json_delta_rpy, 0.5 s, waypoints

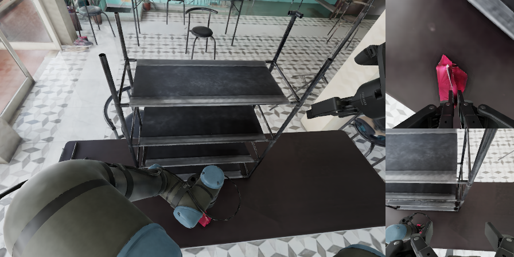R 373 -404 621, 50 2 -86, 1 -100 -2, 87. L 330 -145 80, 0 0 -100, 60 -80 0, 9. Camera 78 -2 947, 63 -14 -77, -12 -99 8

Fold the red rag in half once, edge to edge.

{"left": {"position": {"x": 15.2, "y": -17.2, "z": -26.2}, "rotation": {"roll": 0.1, "pitch": 0.2, "yaw": -2.4}, "grip": 0.00}}
